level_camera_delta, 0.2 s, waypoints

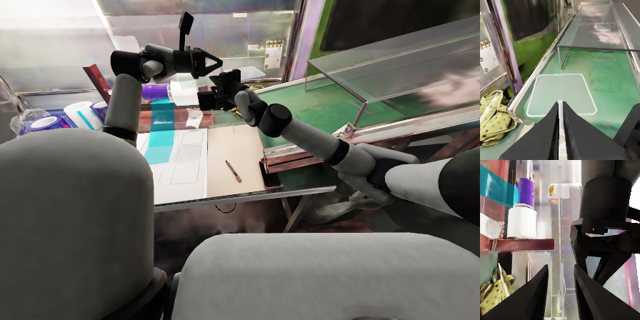R -85 179 506, -68 -1 73, 1 -100 0, 28. L -69 137 559, 91 12 40, 40 1 -92, 4. Base. Camera 547, -1 72 69, 100 1 0

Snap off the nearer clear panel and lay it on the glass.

R499500500500500500498 L500500500500500500496
